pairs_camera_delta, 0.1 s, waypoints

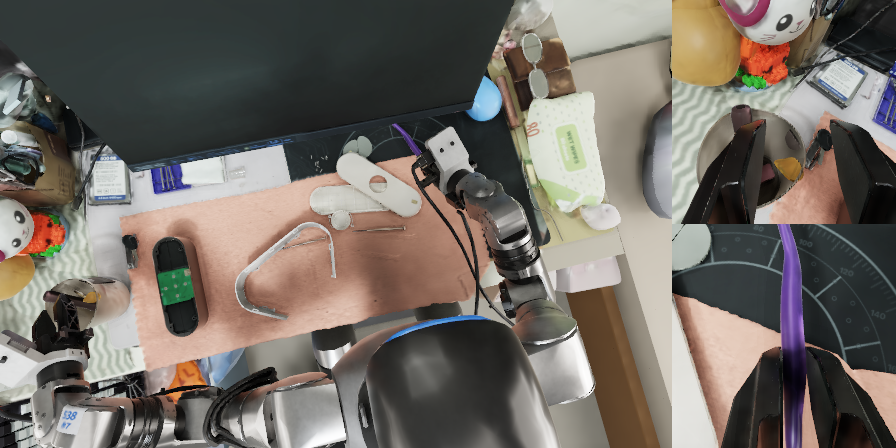R 166 -120 725, -38 -49 78, 83 -56 6, 12. L -407 122 556, -49 -66 56, 74 -66 -12, 35. Camera 743, 0 -8 -100

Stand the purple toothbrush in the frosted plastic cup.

R: position x=+14 y=+15 z=-45 rotation rx=+2.7 ry=-4.5 rz=-4.6 grip=-12 | L: position x=+0 y=+0 z=-1 rotation rx=-0.4 ry=+0.0 rz=-0.2 grip=+1
